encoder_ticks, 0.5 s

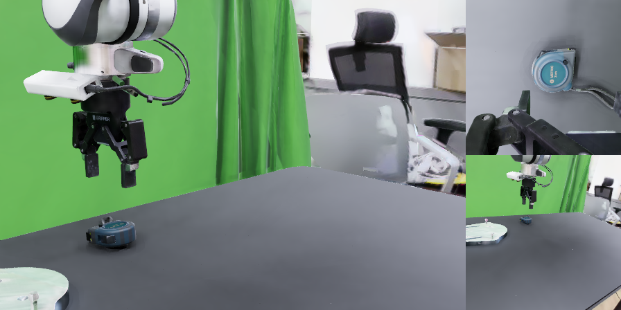R joints 7 53 -4 -69 3 122 85, 756 60 100, 0 -1 -100, 99 14 0, 83. Camera -76 522 345, 74 -64 -21, -65 -76 0
2128,2646,2006,1258,2081,3440,3014,83

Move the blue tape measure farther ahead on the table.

2128,2621,2006,1224,2087,3445,3012,84
